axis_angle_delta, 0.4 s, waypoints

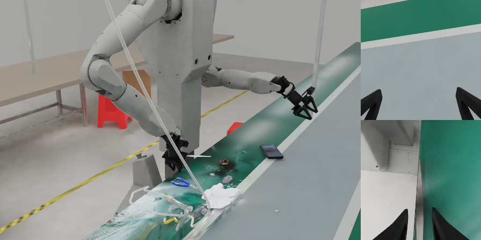R 149 -238 18, -6 29 -96, 99 11 -3, 28. L 600 287 229, 80 6 -60, -3 -99 -15, 89. Base. Camera 1112 -1623 879, -53 78 -34, 83 56 0

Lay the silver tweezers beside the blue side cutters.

right position: 0.0 0.0 -0.5; gripper: 2.9
base: 0.0 0.0 0.0
